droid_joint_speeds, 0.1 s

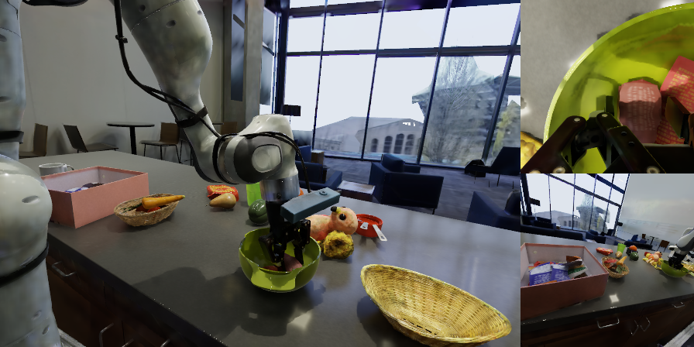R joints -11 4 -26 -145 -16 155 -84, 386 -306 38, 2 -20 -98, -87 47 -12, 54. Camera -127 -444 382, 89 39 -23, 41 -91 4

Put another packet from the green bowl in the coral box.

[0.00, 0.00, 0.00, 0.00, 0.00, 0.00, 0.00, 0.47]
